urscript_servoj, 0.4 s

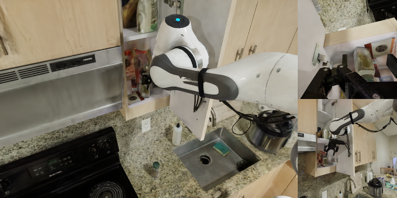R joints 39 -11 -27 -111 -12 127 25, 615 91 781, 43 -1 -90, 12 99 4, 68. Camera -60 385 1276, 74 -29 -61, -37 -93 0
servoj([0.6768, -0.1841, -0.4646, -1.9370, -0.2164, 2.2083, 0.4425])
rq_move(57)

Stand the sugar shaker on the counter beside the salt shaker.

servoj([0.6464, 0.1604, -0.5365, -1.5138, 0.0057, 2.0976, 0.2134])
rq_move(58)
